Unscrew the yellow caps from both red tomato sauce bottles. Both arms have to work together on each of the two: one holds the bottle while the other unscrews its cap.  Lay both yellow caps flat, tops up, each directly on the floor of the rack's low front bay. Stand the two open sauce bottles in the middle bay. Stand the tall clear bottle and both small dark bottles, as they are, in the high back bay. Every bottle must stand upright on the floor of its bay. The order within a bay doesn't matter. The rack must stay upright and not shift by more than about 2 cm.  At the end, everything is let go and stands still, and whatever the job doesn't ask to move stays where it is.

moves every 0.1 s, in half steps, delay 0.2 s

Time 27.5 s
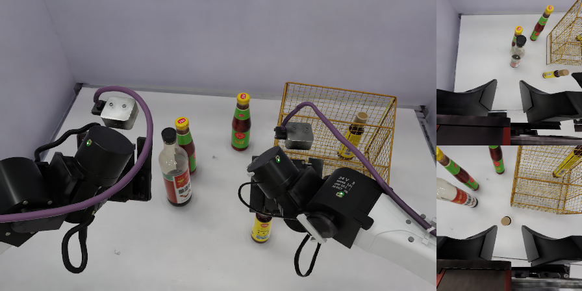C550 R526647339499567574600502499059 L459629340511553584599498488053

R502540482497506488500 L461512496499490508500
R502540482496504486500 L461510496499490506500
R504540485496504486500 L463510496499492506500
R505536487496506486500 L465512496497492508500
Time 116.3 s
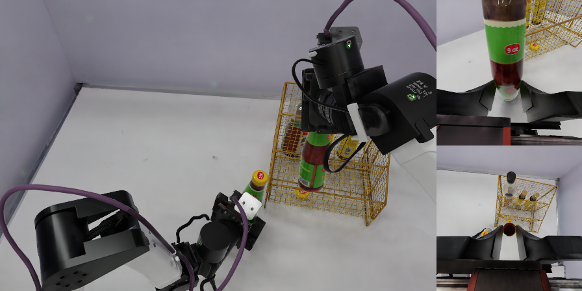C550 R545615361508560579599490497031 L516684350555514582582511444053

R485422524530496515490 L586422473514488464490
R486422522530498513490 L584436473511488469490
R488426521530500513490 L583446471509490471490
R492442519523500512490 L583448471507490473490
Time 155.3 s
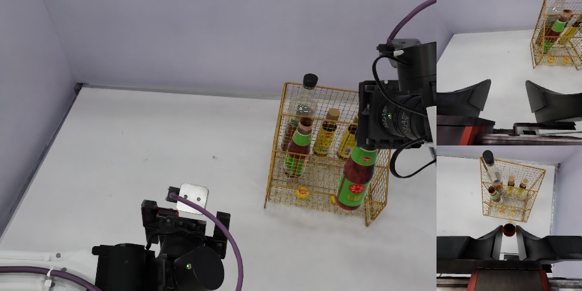C550 R564615350503569572600496500031 L487651331516522596599501483083

R504430536525498505490
R504432536525498503490
R502434534525498503490
R501434530526498503490
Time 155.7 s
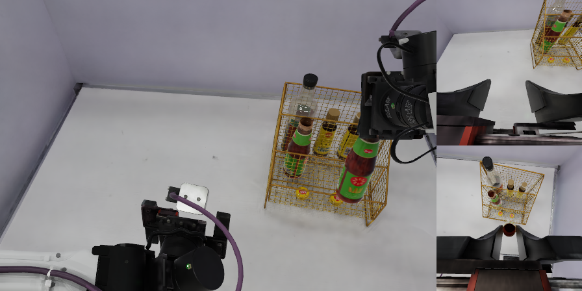C550 R565614354502569572600496500031 L487651331516522596599501483083

R501432530527500505490
R503432530527500505490
R501430528529500505490
R498432522526500503490
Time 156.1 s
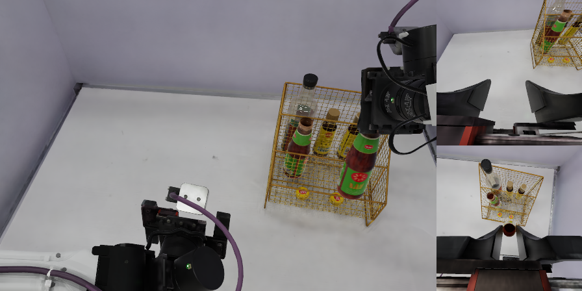C550 R566614356502569572600496501031 L487651331516522596599501483083

R496432519528498503490
R496432519528498503490
R496434517526498503490
R496434517527500505490
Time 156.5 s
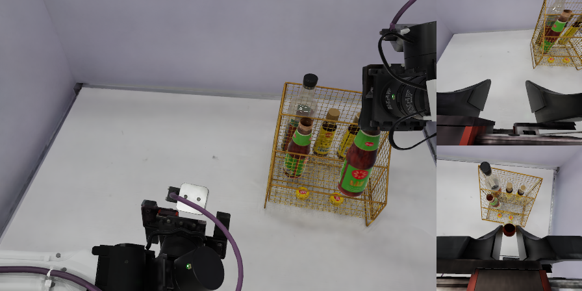C550 R567613357503569572600496500031 L487651331516522596599501483083

R496436517527500505490
R496452515523500504490
R497470510514500502490
R498482504508500501490
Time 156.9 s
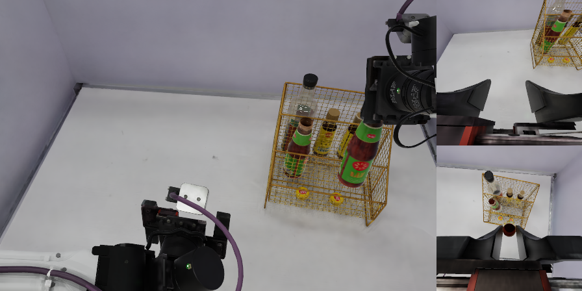C550 R566608359502564577600497500031 L487651331516522596599501483083

R500486498
R500490496
R500492496
R502496496
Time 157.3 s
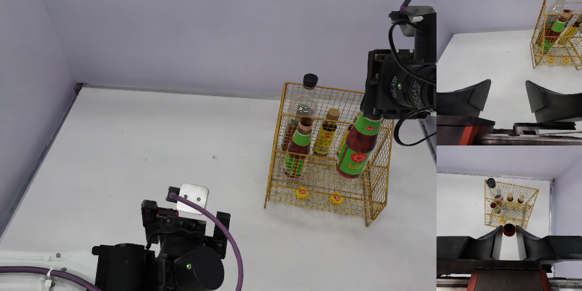C550 R566606360501561579600497500031 L487651331516522596599501483083

hold
hold
hold
hold
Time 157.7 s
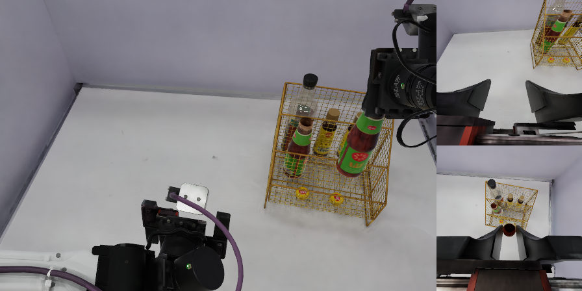C550 R566605359501560580600498500031 L487651331516522596599501483083

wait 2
R504506520
R508508535500502500490
R511510559
R515514581
R516520595
R514522595
R511534585
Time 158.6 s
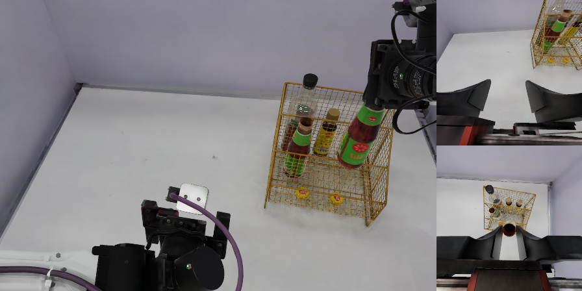C550 R568605366503560580600497498031 L487651331516522596599501483083

R508544574
R503562548
R499582530
R496602517
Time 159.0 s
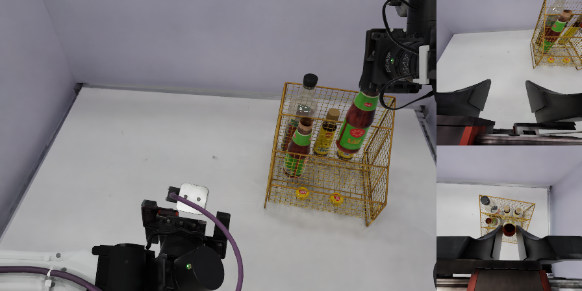C550 R571609378504559580600497498031 L487651331516522596599501483083

R496592504
R498572502506498503490
R498558504510498503490
R499554506512498503490
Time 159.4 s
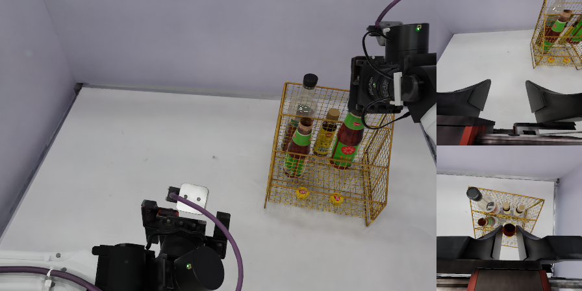C550 R571627380503565576600496499031 L487651331516522596599501483083

R499552506510498503490
R498550504506498503490
R498530504506498501490
R498524502
